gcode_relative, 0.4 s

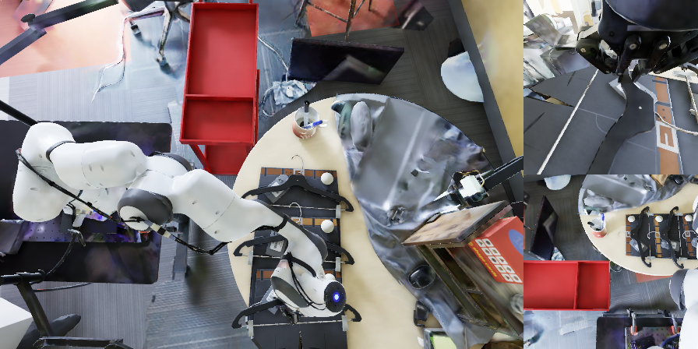R 614 -351 70, -34 -14 -93, -29 96 -4, 25. Camera 559 -212 1197, 0 24 -97, 100 0 0

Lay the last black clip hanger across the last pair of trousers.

G91 G1 X-0.3 Y0.6 Z-11.0 A-0.1 B0.1 C-0.1 S0.0
